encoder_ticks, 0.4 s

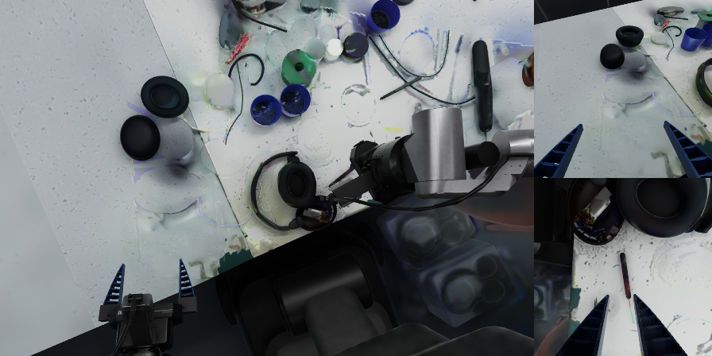R joints -52 -55 71 -112 116 -70 59, 268 -131 63, -7 14 -99, 98 19 -4, 29. L joints 43 14 19 -128 -108 -45 -32, 245 317 124, 78 -21 -59, -29 -96 -3, 101. Camera 357 104 843, -4 -7 -100, -34 -94 7
1454,1419,2851,773,3369,1249,2720,29,2539,2206,2267,587,824,1534,1679,101

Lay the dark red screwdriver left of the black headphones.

1447,1403,2841,755,3367,1242,2735,30,2539,2206,2267,587,824,1534,1679,101
